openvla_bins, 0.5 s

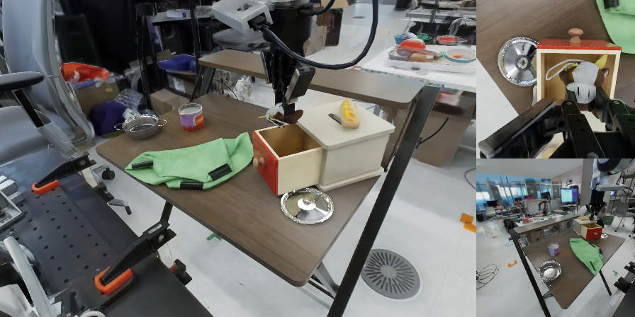R 83 -95 514, 6 81 58, -36 -52 78, 25. Camera 393, -6 -81 -58

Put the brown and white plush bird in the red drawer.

128 128 129 128 129 128 0
